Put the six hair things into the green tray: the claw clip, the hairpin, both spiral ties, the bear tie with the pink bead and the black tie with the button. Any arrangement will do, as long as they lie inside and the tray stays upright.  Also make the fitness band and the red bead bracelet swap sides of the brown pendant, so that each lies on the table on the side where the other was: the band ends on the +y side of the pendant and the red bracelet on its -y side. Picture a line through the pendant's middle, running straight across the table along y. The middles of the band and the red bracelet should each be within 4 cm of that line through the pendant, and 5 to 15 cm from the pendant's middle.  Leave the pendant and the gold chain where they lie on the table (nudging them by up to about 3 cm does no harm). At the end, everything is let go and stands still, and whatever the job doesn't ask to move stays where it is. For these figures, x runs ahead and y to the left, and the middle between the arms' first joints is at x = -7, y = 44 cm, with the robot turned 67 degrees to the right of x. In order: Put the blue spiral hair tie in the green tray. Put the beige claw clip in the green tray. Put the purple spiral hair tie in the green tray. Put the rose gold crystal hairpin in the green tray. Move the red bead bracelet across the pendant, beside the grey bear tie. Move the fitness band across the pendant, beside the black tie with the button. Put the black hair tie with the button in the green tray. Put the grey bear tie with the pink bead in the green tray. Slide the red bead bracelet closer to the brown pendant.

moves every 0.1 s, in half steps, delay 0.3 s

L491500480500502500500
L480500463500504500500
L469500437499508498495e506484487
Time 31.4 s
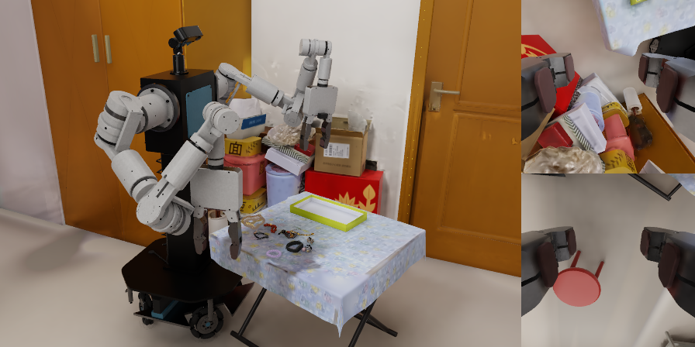C520 R465693590500600500595500469101e425645559 L561667788491600503413494451102e544623822

L459500417499510498495e507476485
L455500412499514498496
L453500406499514498492
L452500403499512498493e499480439
L451498401499512498495e498476441
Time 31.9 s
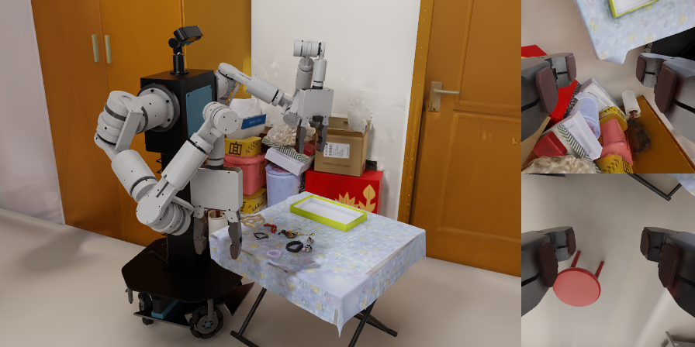C520 R465693590500600500595500469101e425645559 L553667773493600502410495457094e545621817

L454500404499512498496
L452500403499514496493
L449498401499514496500
L451498401499512498500
L452498403499512498500
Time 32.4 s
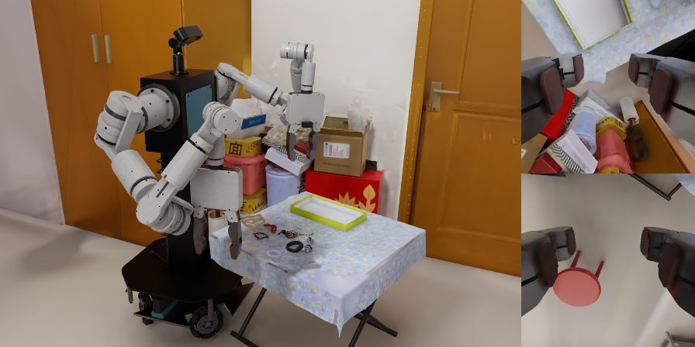C520 R465693590500600500595500469101e425645559 L541667746496600501405496469076e544617799

L452498403499512498500
L455518410499512498500e464500424
L458538420501510497500e464516436
L468562441502508499500
L477576461
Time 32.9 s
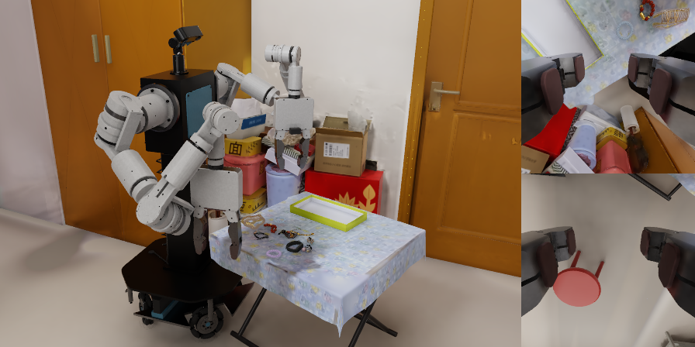C520 R465693590500600500595500469101e425645559 L529668719499600499402499481075e538614779

L483584476502502499500
L486586486
L488588491
L492588495501500502500e482564509
L493588498e478566510
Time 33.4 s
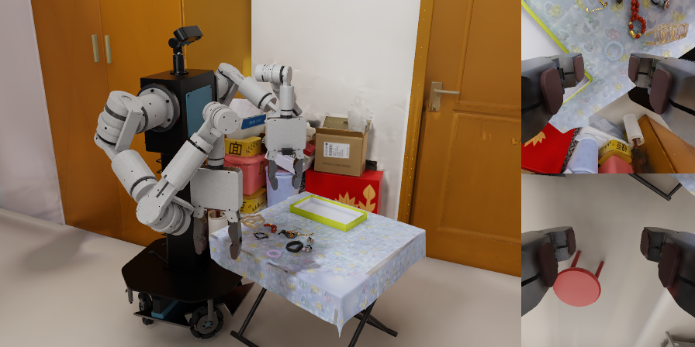C520 R465693590500600500595500469101e425645559 L523686705501600500401500487076e532622772

L493588498
L494570502
L497554503
L498528505e481532501
L498506505e485520493
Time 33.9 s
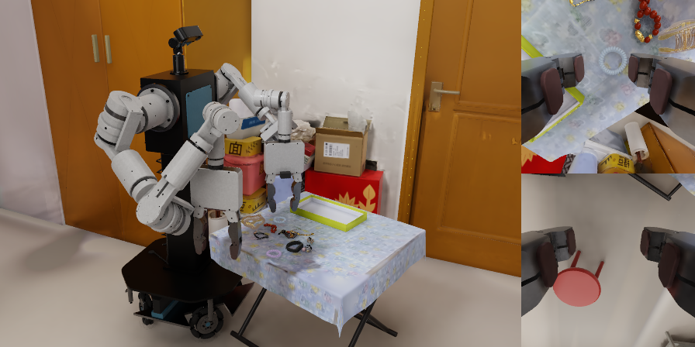C520 R465693590500600500595500469101e425645559 L521709703500600499401500488076e528637775

L496500499
hold
hold
hold
hold
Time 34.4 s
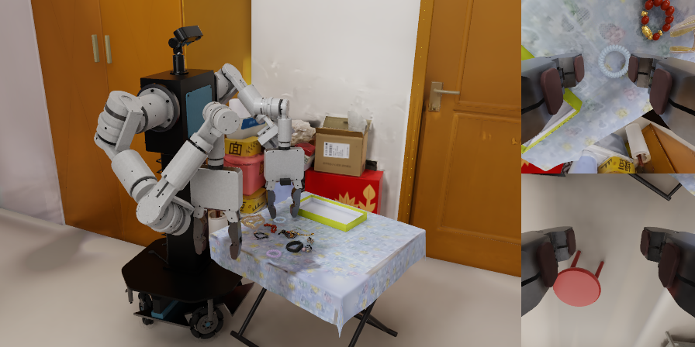C520 R465693590500600500595500469101e425645559 L522714704500600500401500488076e526642776

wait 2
L498500501
L496502499
L496502499
L496502499e484518491
L496502499e481520488
L492502496
L495502498
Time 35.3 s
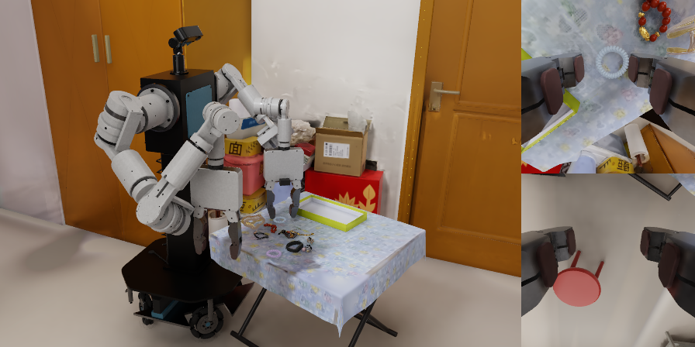C520 R465693590500600500595500469101e425645559 L521714704500600500401500487076e525642776

hold
L496500499
L496500499499502498500
L496502499e486512492
L496502499e484512491
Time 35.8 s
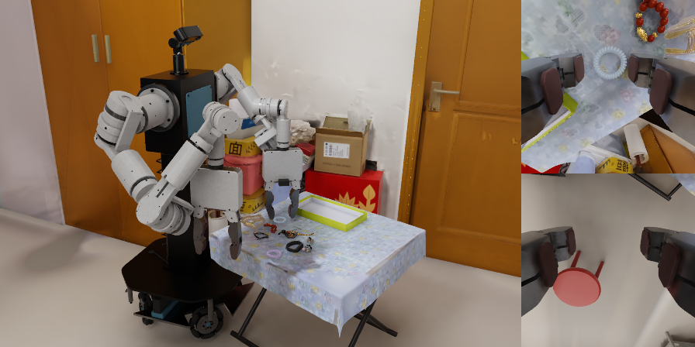C520 R465693590500600500595500469101e425645559 L520715703500600500401500487076e522645774

L492502496
L493502498
L496502499
hold
L498502501
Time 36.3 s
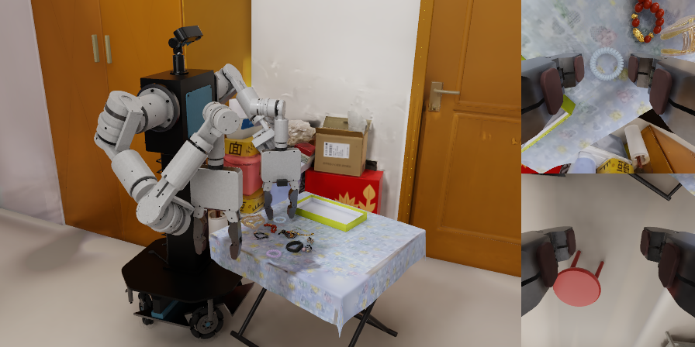C520 R465693590500600500595500469101e425645559 L518715703501600499401501488076e520647773

L498504501
L500504500
L500506500
L500504500
L500504500
L500504500e490508495
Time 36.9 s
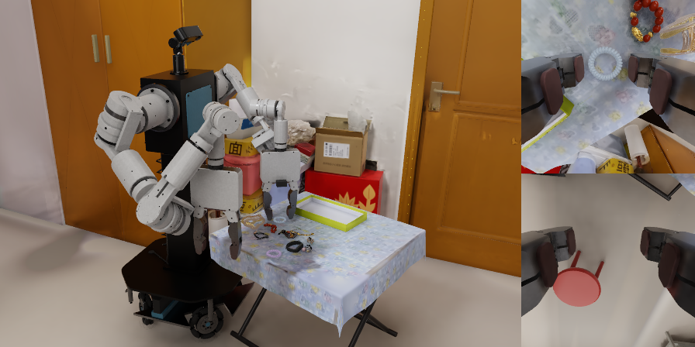C520 R465693590500600500595500469101e425645559 L518715703501600499401501488076e520647773

L499504503e490510495
L497506499
L499504498
L500504500
L500504500
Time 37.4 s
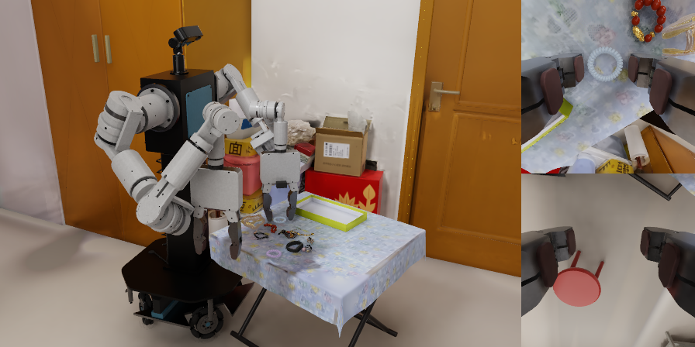C520 R465693590500600500595500469101e425645559 L518717703501600500401501488076e519649773

L501504502
L498504501
L498504501
L500504500
hold
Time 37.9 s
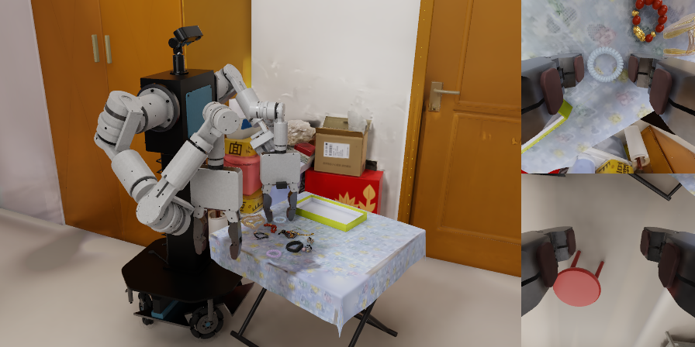C520 R465693590500600500595500469101e425645559 L518718703501600500401501488076e519649773

L500504500
hold
L500500500
hold
L500500500
L500496500
L498496501
L498498501
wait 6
L500500500500500500487
L500504500500500500487
L500506500500500500488
L500504500500500500491
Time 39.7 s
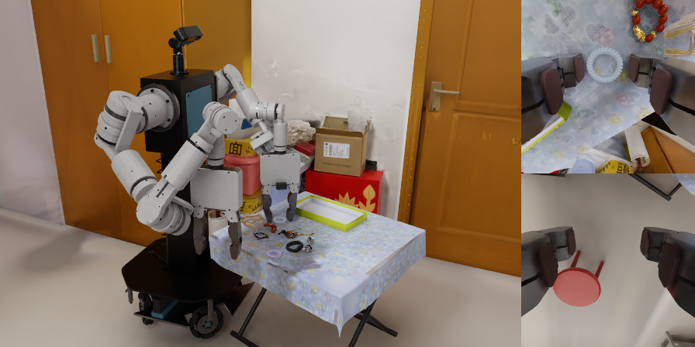C520 R465693590500600500595500469101e425645559 L518718703501600500401501488069e519649773

L501502502500500500505
hold
L502502499500500500496
L502502499500500500495
L500502500500500500507
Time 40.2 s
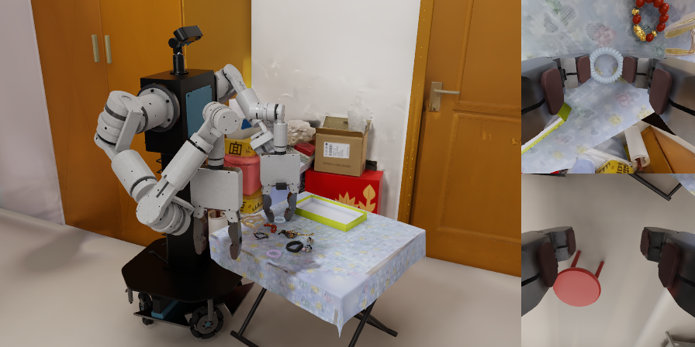C520 R465693590500600500595500469101e425645559 L518719703501600500401501488050e518650774

Le492506496
L500502500500500500495
L498502501500500500495
L500502500500500500505
hold
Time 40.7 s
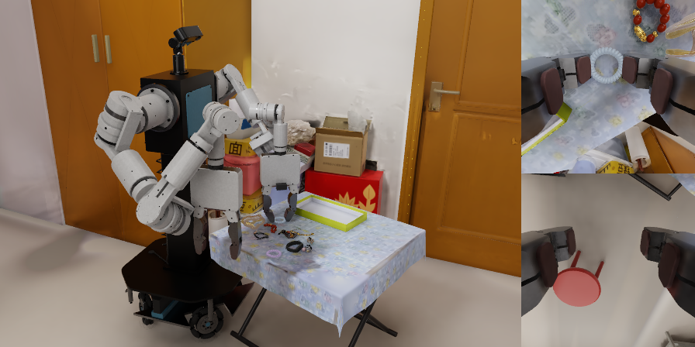C520 R465693590500600500595500469101e425645559 L518719703501600499401501488043e518650774

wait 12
L500498500
hold
L500494500
L500490500
L500480500
L500472500
L501458497492500496500
L501448497487500494500
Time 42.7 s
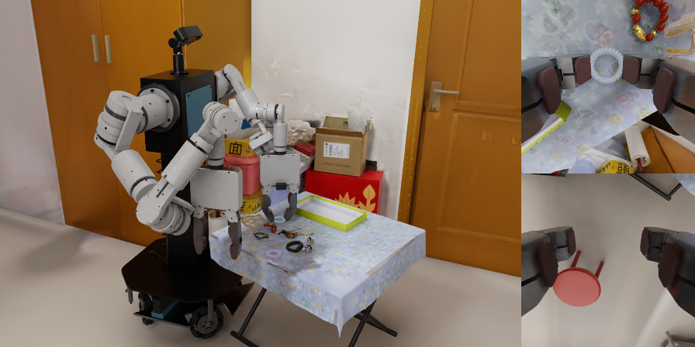C520 R465693590500600500595500469101e425645559 L518718703501600500401501488039e518650773

L499468498492500496500
L499492498
hold
hold
L510484498500498500500
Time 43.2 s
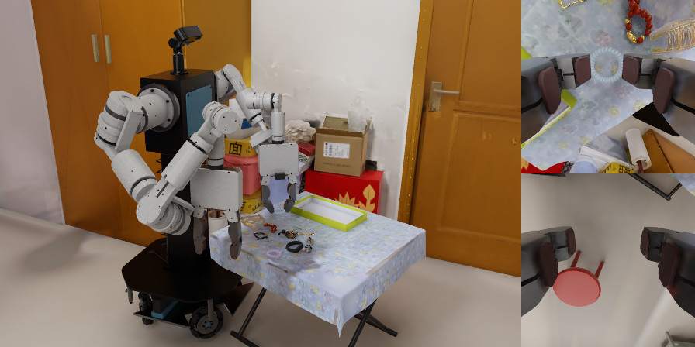C520 R465693590500600500595500469101e425645559 L518709703503600494401503489039e519649773

L521470499500496500500
L556470495497488499500
L585476494497480499500
L601486497497478499500e542456523
L609496494497476499500e544456527
L614498497497476497500
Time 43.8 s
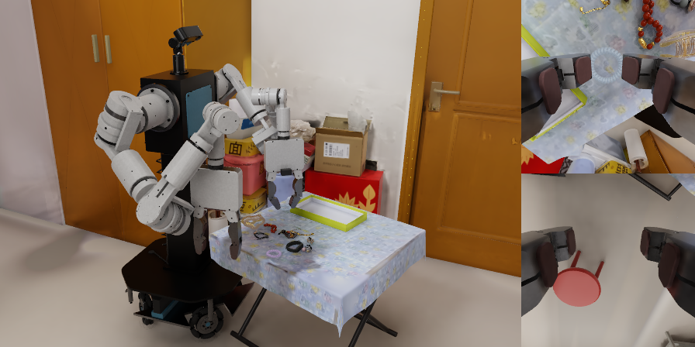C520 R465693590500600500595500469101e425645559 L526704702504600494402503482038e521645773

L611496496497476497500
L610498498497476499500
L609498496497476499500e529448511
L609504496497476499500e527446509
L612506498497476499500
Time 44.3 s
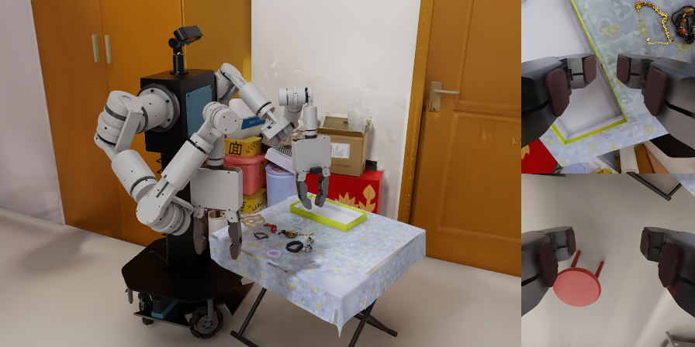C520 R465693590500600500595500469101e425645559 L555703701507599492408503460038e530635777

L591524499497480499500
L571538502497484499500
L540542498498492501500
L520540501500496500500
L506530500
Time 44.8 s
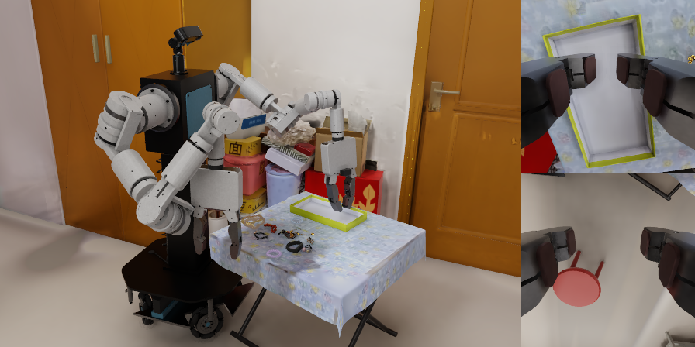C520 R465693590500600500595500469101e425645559 L583706699510599490418503442038e535624778

L502522499
L500510500500500500517e505496507
L498502501500500500516e506492506
L501500502500500500519
L500498500500500500514
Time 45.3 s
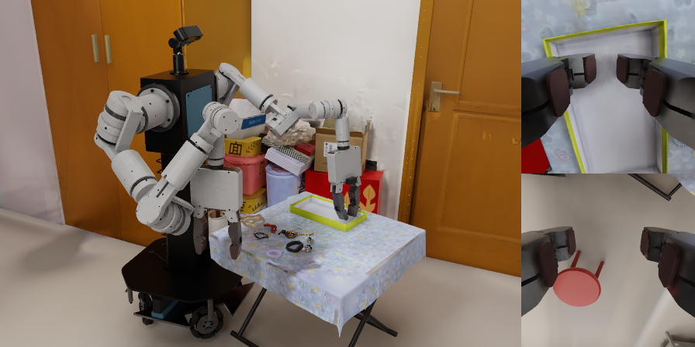C520 R465693590500600500595500469101e425645559 L587715699510599490420502440044e534625778

hold
hold
hold
hold
hold
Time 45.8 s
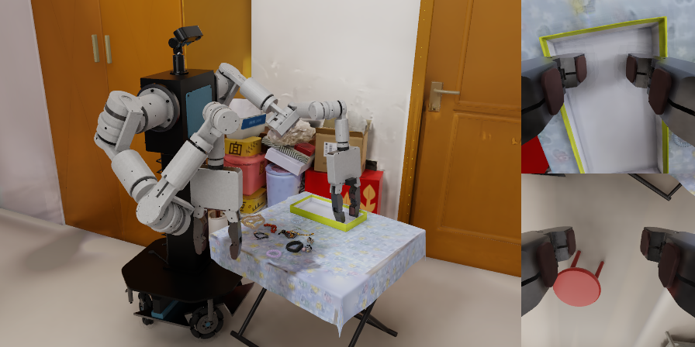C520 R465693590500600500595500469101e425645559 L587715699511599490420503440067e535625779

hold
hold
hold
hold
hold
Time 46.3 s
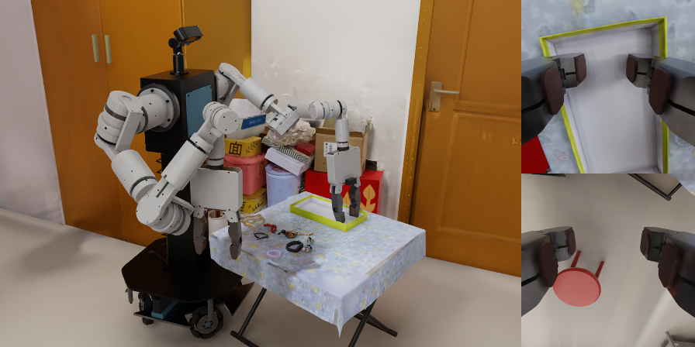C520 R465693590500600500595500469101e425645559 L587715699511599490420503440068e535625779

L498486501
L498470501500502500500
L478456499502512499500
L460446500504520501500
L446460498506526500500
L435476498506532500500
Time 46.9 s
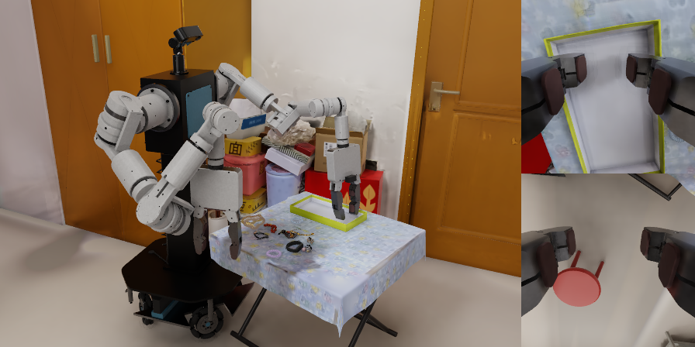C520 R465693590500600500595500469101e425645559 L586711699510599490419503442068e535623778

L432488499505532502500
L434496501505532502500
L434500501505532502505
L432502501505532502505
L432502499505532502500e485524488
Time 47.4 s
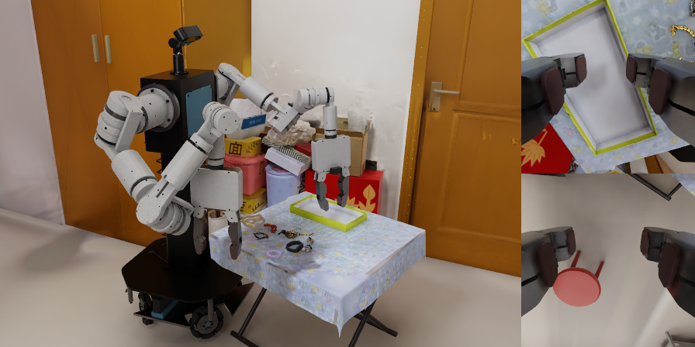C520 R465693590500600500595500469101e425645559 L570702699507600493406505465068e535622778

L432500501505532502500e484524485
L428504501505532502500
L432506499503532503500
L432518499503532503500
L432528501503532503500
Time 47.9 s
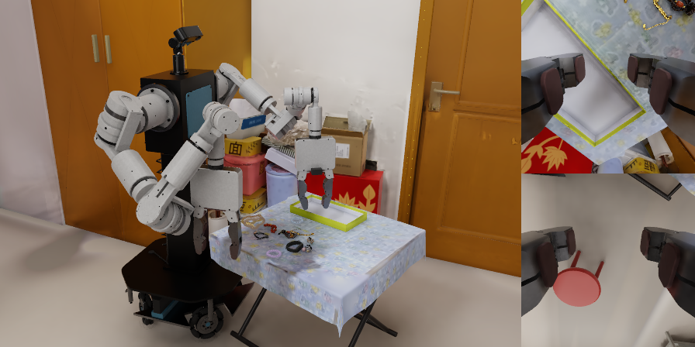C520 R465693590500600500595500469101e425645559 L552703700504600497400504496072e532627776

L454536502503522503500
L477540502503510501500
L490524502e486524497
L496506501e490514495
L495502498
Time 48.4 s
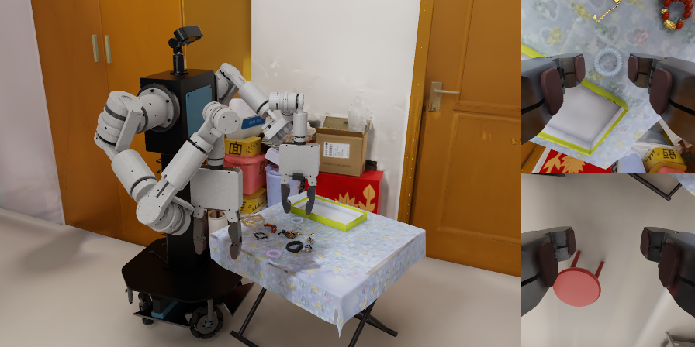C520 R465693590500600500595500469101e425645559 L536709700501600500402501521072e530632774

hold
hold
hold
hold
L500502500
